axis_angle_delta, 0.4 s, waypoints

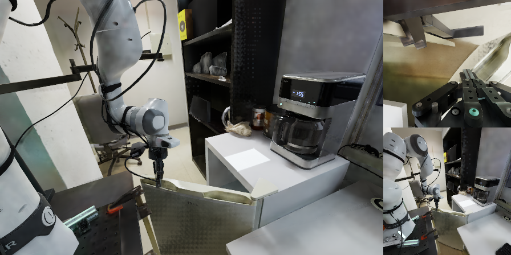R 283 218 -8, -20 -24 -95, 4 97 -26, 0. Camera 246 -297 463, 33 85 -42, 92 -40 -7

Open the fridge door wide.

position: -1.6 -0.6 -0.3; rotation: 0.62 -0.77 0.16 1.8
